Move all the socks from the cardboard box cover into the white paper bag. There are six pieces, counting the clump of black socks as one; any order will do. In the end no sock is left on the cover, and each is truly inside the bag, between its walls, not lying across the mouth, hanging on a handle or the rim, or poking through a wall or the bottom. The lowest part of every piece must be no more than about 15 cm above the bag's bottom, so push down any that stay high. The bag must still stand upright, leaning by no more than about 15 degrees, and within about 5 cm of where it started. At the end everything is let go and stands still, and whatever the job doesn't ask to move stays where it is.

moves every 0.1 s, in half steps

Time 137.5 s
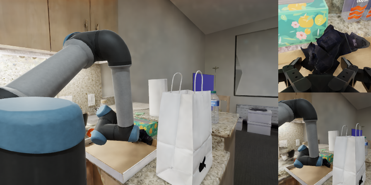C505 R494591457557571542559500419076

R500500500500500500460
R500500500500500500460
R500500500500500500460
R500500500500500500460
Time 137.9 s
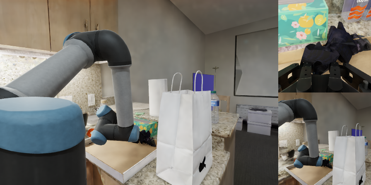C505 R494591457557571542559500419025

R500500500500500500472
R500500500500500500479
R500500500500500500479
R500500500500500500479
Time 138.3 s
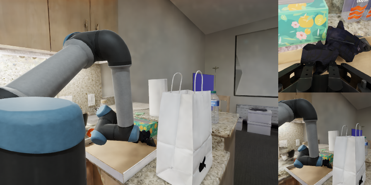C505 R494591457557571542559500419021

hold
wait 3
R495484494
R492468491
R487454488
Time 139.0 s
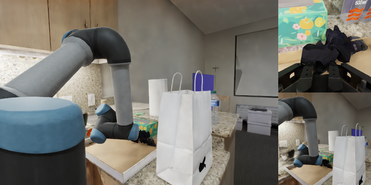C505 R493588456557571542559500419021

R487452488
R490468491
R495484494
hold
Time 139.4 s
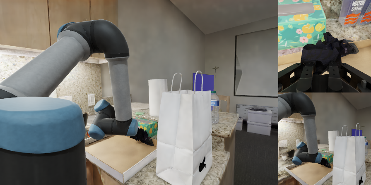C505 R492583455557571542559500419021

hold
hold
hold
hold
hold
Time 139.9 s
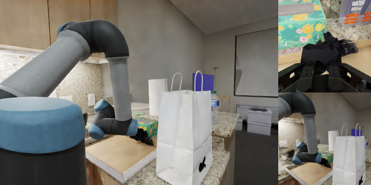C505 R492583454557571542559500419021

hold
hold
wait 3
R507484498
R516470495
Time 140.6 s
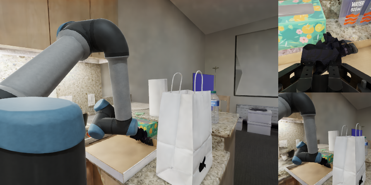C505 R492581454557571542559500419021

R523454493
R526452491
R526450491
R526450491
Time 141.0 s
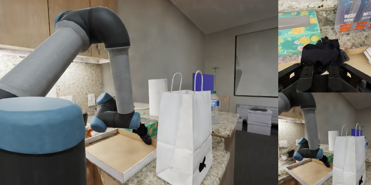C505 R497573453557570542559500419021

R523454493
R523456493
R516474495
R509488497
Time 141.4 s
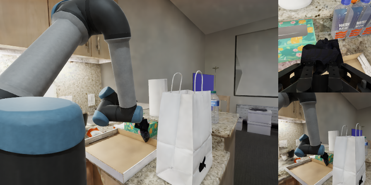C505 R500566452557570542559500419021

hold
hold
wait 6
R498486499
R498472499
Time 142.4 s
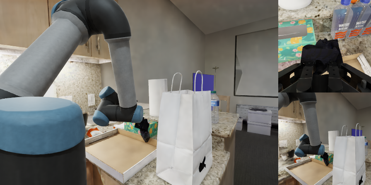C505 R500565451557571542559500419021

R499456497
R499452497
R497452497
R496456499
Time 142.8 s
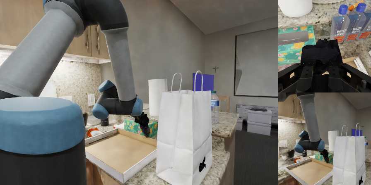C505 R500557451557571542559500419021

R498472499
R498486499
hold
hold
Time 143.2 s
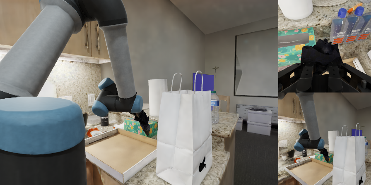C505 R500555451557571542559500419021

hold
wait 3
R497480495487488500490
R495458488472476502490
R492422479455458503490
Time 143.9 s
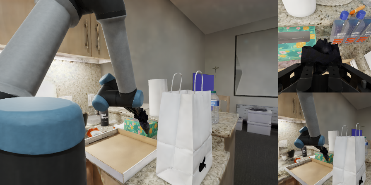C505 R499550449553575539566492425021

R489406474446448504490
R490392472443438507490
R491392470445436510490
R492392466450434512490
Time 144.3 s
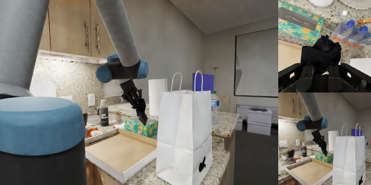C505 R496532443536589526589475461021

R492392464454432513490
R495394463459430517490
R495394461461430519490
R497396457466428523490
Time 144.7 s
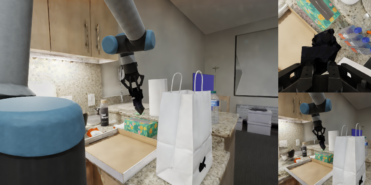C505 R495516437520597514598480503022

R495396455468426523490
R497412461476436524490
R499426468481448519490
R503460484492474512490
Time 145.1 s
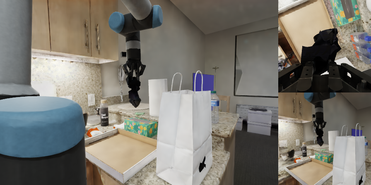C505 R494500428501600500589499546022

R504480495499490504490
R503498503
R501498503
hold
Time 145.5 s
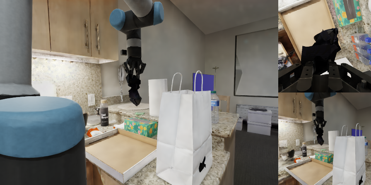C505 R494499428500600500588500548022

hold
hold
hold
hold
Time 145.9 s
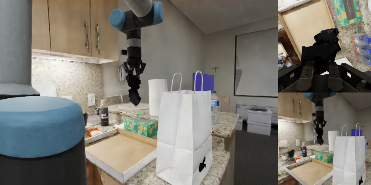C505 R494498428500600500588500548022

hold
hold
hold
R511482493498498499490
R522464484498496499490
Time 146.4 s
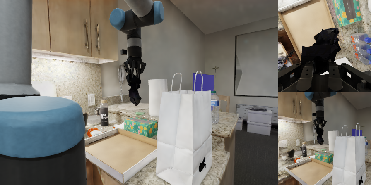C505 R495497428500600500587500548022

R543426463499492497490
R555402450499490497490
R567378439497486497490
R569376440497486497490
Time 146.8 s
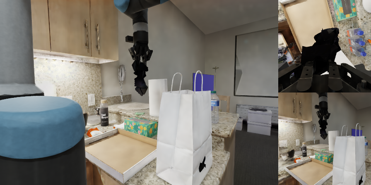C505 R505480419501600498584500554022

R570374438497486497490
R570374438497488497490
R573376435495488496490
R575378433497486497490
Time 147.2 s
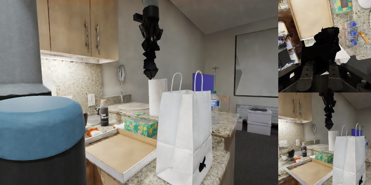C505 R517458408504600496580499561022

R584396424497486497490
R595412416497486497490
R607444405495488496490
R610460402495488496490
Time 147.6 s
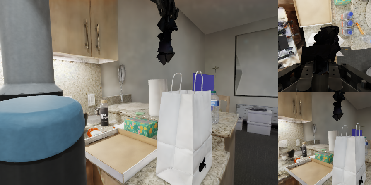C505 R535443393506600495574499567022

R607484404494488498490
R604490407496488499490
R576520431498492499490
R552542455
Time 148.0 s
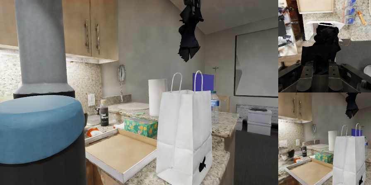C505 R551442378507600493570500571022

R517564484
R506568495
R492578506
R489580509
